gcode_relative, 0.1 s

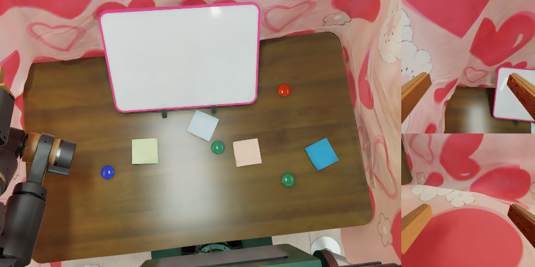R 386 -391 512, 94 0 -35, 35 4 94, 72. L 463 399 467, 90 1 -44, 3 -100 3, 72. Camera 199 24 1132, 17 -2 -98, -11 -99 0

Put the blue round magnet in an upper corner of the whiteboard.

T2 G91 G1 X3.5 Y-7.1 Z-32.6 A-1.6 B4.5 C0.9 S71.7
